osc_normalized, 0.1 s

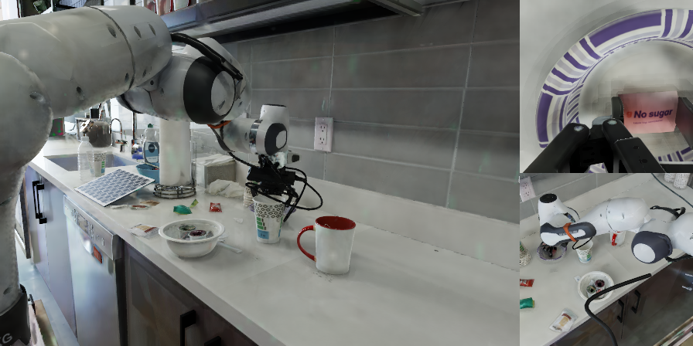R 742 365 17, 11 9 -99, -62 78 0, 46. Camera 29 -424 366, 63 75 -20, 77 -63 3

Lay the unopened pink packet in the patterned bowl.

[-0.001, -0.003, -0.001, -0.004, -0.002, -0.002, -0.29]
